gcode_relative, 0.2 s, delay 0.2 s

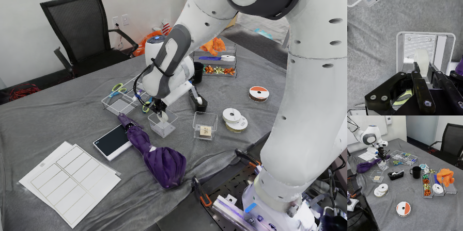R 507 57 96, 1 -1 -100, -21 98 -2, 19. Camera -58 401 772, 56 -40 -72, -58 -81 0

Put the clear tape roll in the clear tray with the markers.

G91 G1 X6.0 Y-0.8 Z17.7 A0.1 B0.3 C-0.1 S0.0
